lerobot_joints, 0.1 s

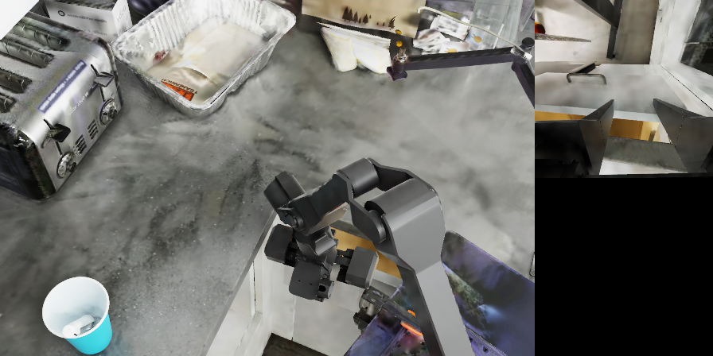R joints -21 136 69 -22 14 -128, 327 -166 -37, -7 -22 -97, 95 28 -13, 57. Camera 69 317 1022, 36 -44 -82, -78 -63 0
{"j1.pos": -20.5, "j2.pos": 136.2, "j3.pos": 69.3, "j4.pos": -22.5, "j5.pos": 13.5, "j6.pos": -127.5, "grip.pos": 66}

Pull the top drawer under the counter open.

{"j1.pos": -21.4, "j2.pos": 133.9, "j3.pos": 69.1, "j4.pos": -23.3, "j5.pos": 12.2, "j6.pos": -128.4, "grip.pos": 59}
